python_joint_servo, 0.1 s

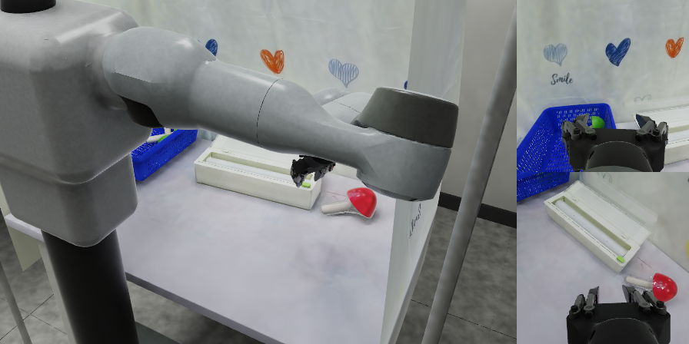R joints 53 -2 -110 121 53 -34 -13, 409 -282 165, 43 31 -85, 76 -64 15, 44. L joints 98 -74 -35 -129 -12 17 2, 418 217 221, 96 -14 -25, -15 -99 0, 89. Camera -493 -652 840, 73 40 -56, 48 -88 0
right.servo_j([0.921, -0.040, -1.923, 2.118, 0.931, -0.600, -0.235])
right.gripper.move(0.044)
left.servo_j([1.708, -1.292, -0.604, -2.251, -0.207, 0.293, 0.033])
left.gripper.move(0.089)

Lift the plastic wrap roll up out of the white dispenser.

right.servo_j([0.882, 0.172, -1.890, 2.027, 0.978, -0.604, -0.264])
right.gripper.move(0.043)
